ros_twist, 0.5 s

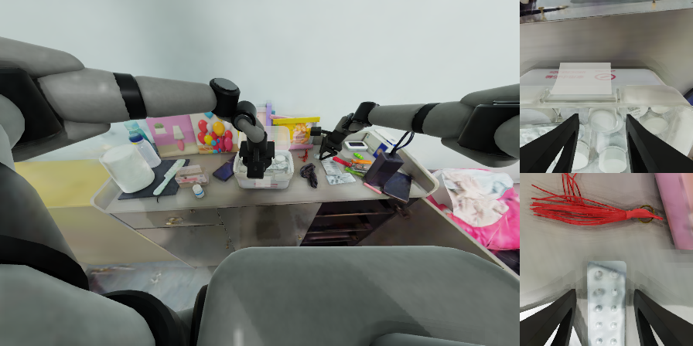R 599 -219 16, 8 30 -95, 95 -30 -2, 48. L 422 75 106, 7 1 -100, 4 100 1, 41. Base. Camera 67 61 452, 69 2 -72, 0 -100 -2

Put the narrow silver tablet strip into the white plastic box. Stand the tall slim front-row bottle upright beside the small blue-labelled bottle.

right_twist: {linear: {x: 0.002, y: 0.004, z: -0.008}, angular: {x: 0.00, y: -0.01, z: 0.00}}
right_gripper: {position: 0.048}
left_twist: {linear: {x: -0.002, y: 0.000, z: -0.011}, angular: {x: 0.00, y: 0.01, z: 0.00}}
left_gripper: {position: 0.042}
cmd_vel: {linear: {x: 0.000, y: 0.000}, angular: {z: 0.000}}
